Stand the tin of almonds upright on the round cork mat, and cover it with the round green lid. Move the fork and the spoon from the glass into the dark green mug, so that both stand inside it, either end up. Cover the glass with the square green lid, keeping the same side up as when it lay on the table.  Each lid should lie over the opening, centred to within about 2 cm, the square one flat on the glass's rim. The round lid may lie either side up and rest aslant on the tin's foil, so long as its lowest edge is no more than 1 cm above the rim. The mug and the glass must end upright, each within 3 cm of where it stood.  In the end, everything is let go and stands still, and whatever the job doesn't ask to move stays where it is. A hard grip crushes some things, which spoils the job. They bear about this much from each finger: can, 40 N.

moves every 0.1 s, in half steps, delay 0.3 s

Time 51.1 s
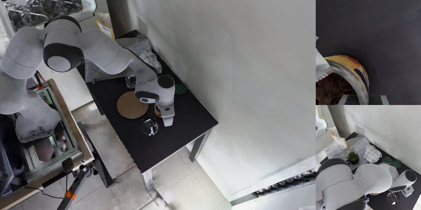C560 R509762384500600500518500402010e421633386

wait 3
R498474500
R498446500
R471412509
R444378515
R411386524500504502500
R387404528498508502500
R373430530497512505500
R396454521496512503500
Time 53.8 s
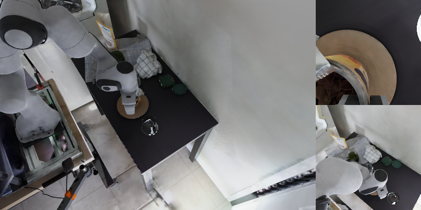C560 R466752397500600500503500400010e398611390

R495520505
R496520503
R498520502
R500514502
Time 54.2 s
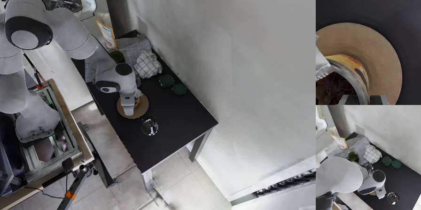C560 R465756397500600500502500400010e401613391

R500510502
R502504502
R504500501
R504500501
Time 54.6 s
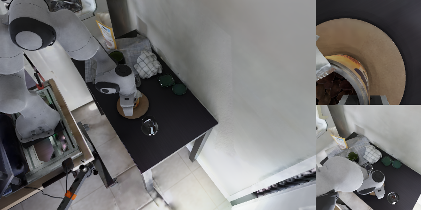C560 R464759398500600500502500400010e402614392

R504500501
R504500501
R504500501
hold
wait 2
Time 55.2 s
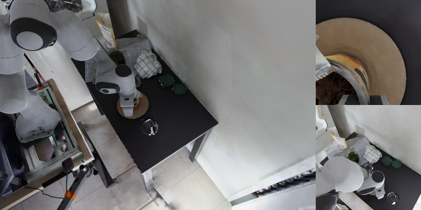C560 R464759397501600500502500400010e403614392

hold
hold
hold
hold
